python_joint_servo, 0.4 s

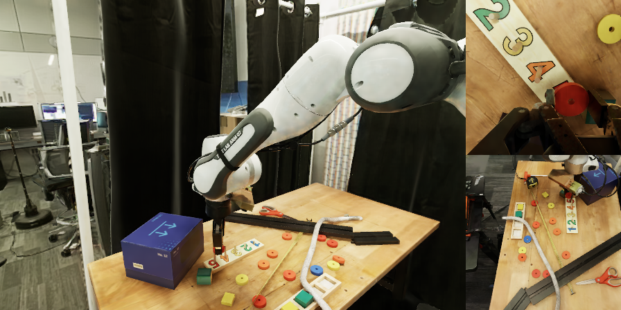R joints 7 37 -5 -99 5 137 -46, 673 33 75, 0 0 -100, -71 71 0, 36. Camera 143 480 537, 70 -67 -24, -70 -71 -2
arm.servo_j([0.123, 0.651, -0.086, -1.726, 0.087, 2.383, -0.794])
arm.gripper.move(0.036)

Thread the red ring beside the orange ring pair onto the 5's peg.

arm.servo_j([0.140, 0.658, -0.102, -1.698, 0.107, 2.359, -0.775])
arm.gripper.move(0.025)
